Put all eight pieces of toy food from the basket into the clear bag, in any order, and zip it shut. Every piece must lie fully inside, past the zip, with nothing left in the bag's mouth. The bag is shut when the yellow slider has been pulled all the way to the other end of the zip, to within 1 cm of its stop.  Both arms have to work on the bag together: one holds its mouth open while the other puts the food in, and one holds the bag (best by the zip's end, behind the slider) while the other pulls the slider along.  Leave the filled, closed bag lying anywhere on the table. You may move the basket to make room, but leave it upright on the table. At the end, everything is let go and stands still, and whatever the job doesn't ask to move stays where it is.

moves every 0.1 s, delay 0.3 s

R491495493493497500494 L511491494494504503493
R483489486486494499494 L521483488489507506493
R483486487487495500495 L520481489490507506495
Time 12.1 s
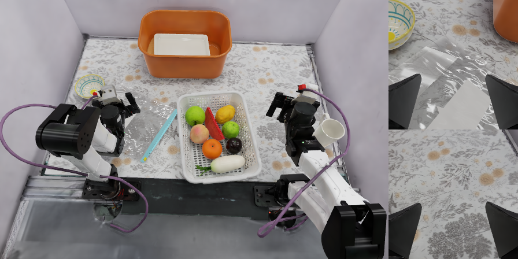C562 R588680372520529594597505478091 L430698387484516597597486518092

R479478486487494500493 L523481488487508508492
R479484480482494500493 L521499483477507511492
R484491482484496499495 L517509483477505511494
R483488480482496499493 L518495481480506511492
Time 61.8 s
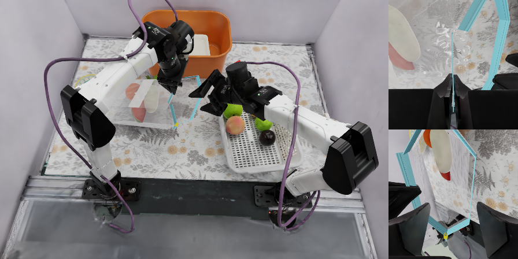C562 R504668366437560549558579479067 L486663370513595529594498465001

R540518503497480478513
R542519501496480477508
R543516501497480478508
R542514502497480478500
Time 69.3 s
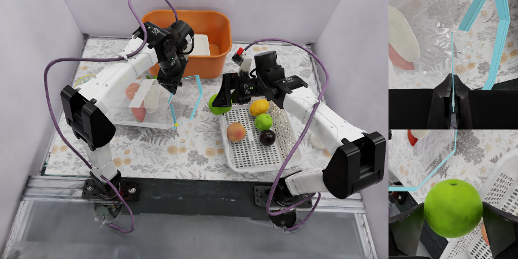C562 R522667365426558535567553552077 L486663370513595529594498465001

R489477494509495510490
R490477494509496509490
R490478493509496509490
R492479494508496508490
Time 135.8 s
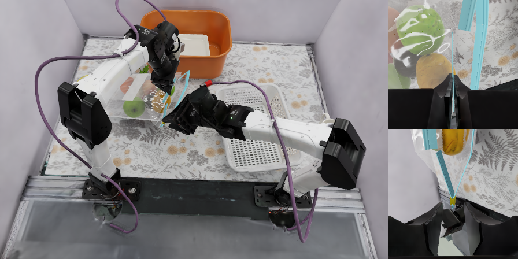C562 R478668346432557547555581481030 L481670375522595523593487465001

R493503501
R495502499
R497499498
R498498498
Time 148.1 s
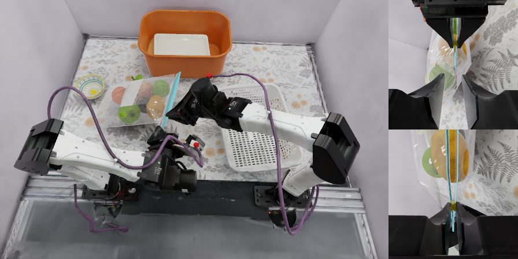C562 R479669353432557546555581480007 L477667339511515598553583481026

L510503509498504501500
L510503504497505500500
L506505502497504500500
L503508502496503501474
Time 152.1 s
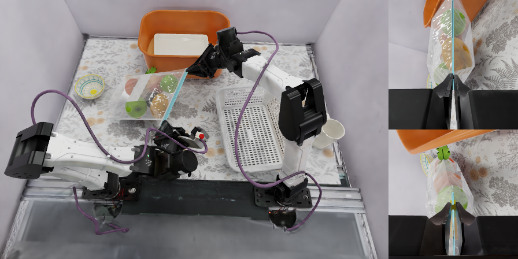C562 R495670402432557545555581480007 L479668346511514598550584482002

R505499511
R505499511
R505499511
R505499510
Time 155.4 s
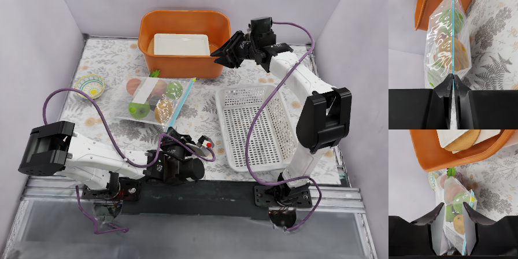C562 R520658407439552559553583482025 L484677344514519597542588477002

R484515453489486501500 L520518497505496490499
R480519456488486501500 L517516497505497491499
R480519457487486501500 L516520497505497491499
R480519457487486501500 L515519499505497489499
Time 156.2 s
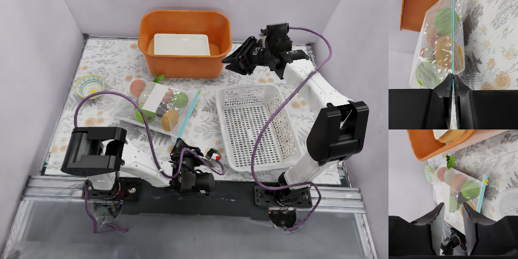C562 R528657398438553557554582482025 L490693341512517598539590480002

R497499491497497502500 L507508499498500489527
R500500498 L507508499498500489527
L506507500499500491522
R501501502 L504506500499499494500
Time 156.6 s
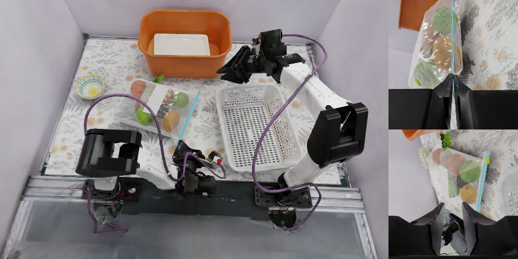C562 R523660390432557547554582480025 L492696341511514598541589483004

R501501503 L502505500499500496500
R501501503 L501503500
R501501503
R501501503 L499498488
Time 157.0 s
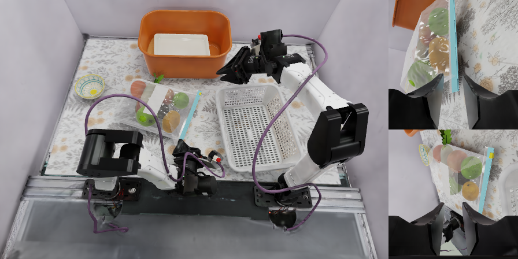C562 R523660389431557545554582480025 L493698341512515598548586481028

R501501503 L497496476
R501501503 L497483472
R500501502 L491473477502499503500
R500501502 L482471488503497505500
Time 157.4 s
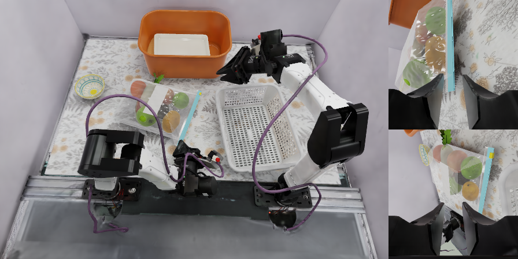C562 R523660389431557545554582480025 L494699339513516598551584480028

R500501502 L482469495503497506500
R500501502 L484472499503498507500
R500501502 L488473500503499507500
R500501502 L493474500502500505500
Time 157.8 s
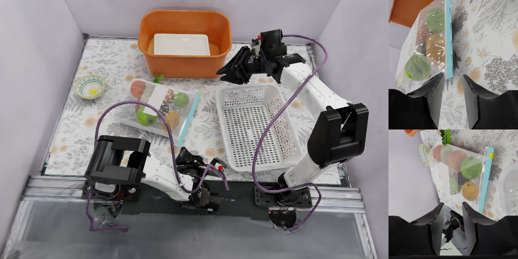C562 R523660389431557545554582480025 L496694332513517598554581479028

R500501502 L497474499502501503500
R500501502 L498475499
L499475499
L499475499
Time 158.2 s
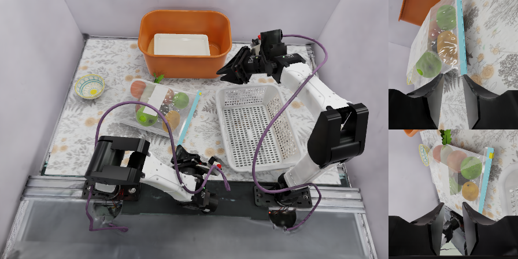C562 R523660389431557546554582480025 L492690332510516598551584481028

L499476499
L500478499
L500481499
L500484499
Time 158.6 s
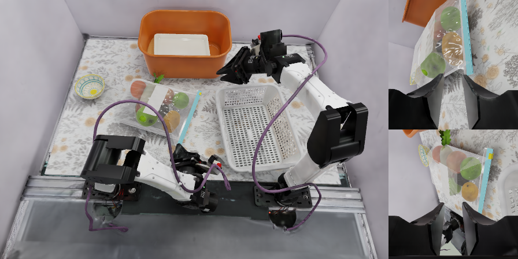C562 R523661389432557546554582479025 L492687332510516598551584481028

L499485499
L500485499
L500486500
L500487500
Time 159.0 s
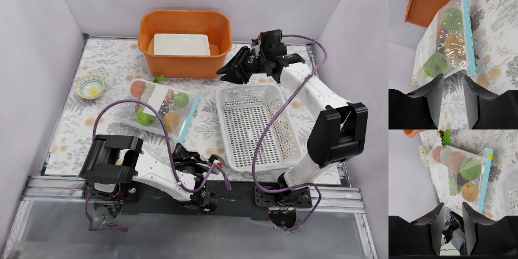C562 R523661389431557546554582480025 L492686332510515598550584481028

L500491500
L500495500
L500498500
hold
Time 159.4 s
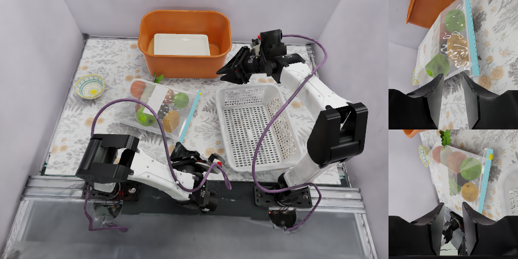C562 R523661389431557546554582480025 L492683331511515598551584481028

hold
hold
hold
hold
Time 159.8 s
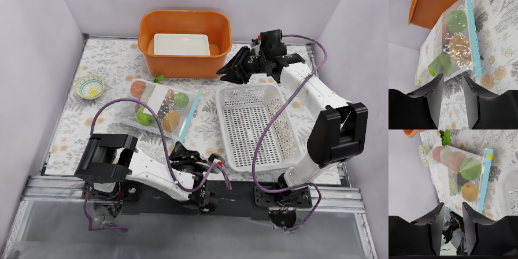C562 R523661389431557546554582480025 L492682331511515598550585481028

hold
hold
hold
hold
hold
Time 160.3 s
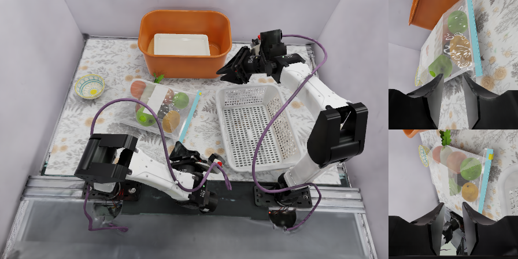C562 R523661389431557546554582480025 L492682331511515598550585482028

hold
hold
hold
hold
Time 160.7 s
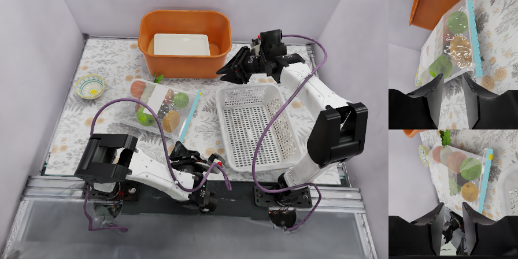C562 R523661389431557546554582480025 L492682331511514598550585482028

done
